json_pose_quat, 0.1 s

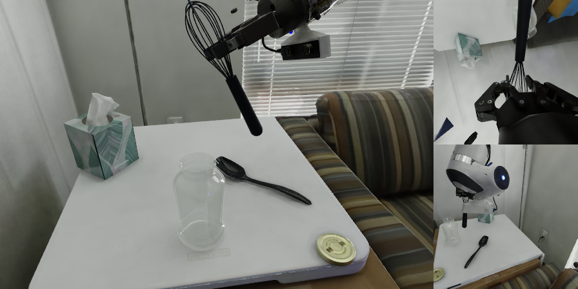R 695 132 319, 28 88 -39, -88 40 27, 49. Camera 316 465 432, 65 -57 -51, -67 -74 -1
{"arm": {"position": [0.695, 0.132, 0.319], "rotation": [0.392, -0.388, 0.738, 0.389], "gripper": 0.049}}

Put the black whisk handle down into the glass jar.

{"arm": {"position": [0.668, 0.169, 0.354], "rotation": [0.437, -0.443, 0.646, 0.442], "gripper": 0.010}}
